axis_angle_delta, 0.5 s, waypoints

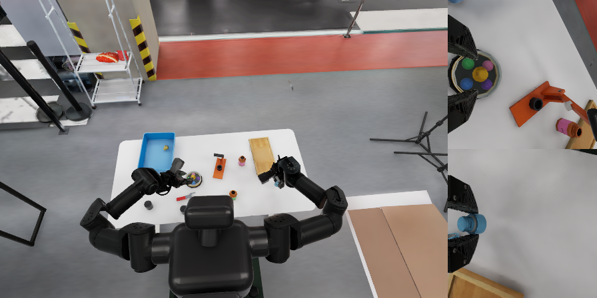R 421 -391 51, 3 -10 -99, 93 37 -1, 30. L 471 130 105, 49 -42 -77, -65 -76 0, 44. Camera -188 -29 1405, 54 -4 -84, -6 -100 1

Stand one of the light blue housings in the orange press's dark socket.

right position: -2.3 6.3 0.1; rotation: 0.90 0.13 -0.43 55.6; gripper: 0.0
left position: 0.0 0.0 0.0; gripper: 4.4
